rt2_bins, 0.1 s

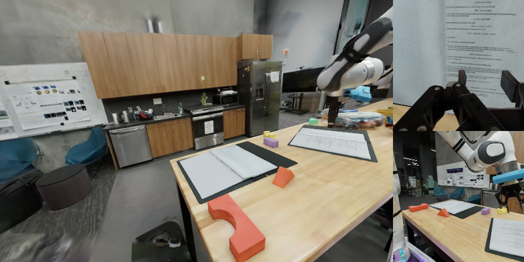R 334 -457 123, 3 -24 -97, -17 95 -24, 45. Camera 152 499 369, 81 -51 -30, -56 -82 -10

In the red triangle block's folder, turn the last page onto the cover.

0 127 135 122 122 127 128 119
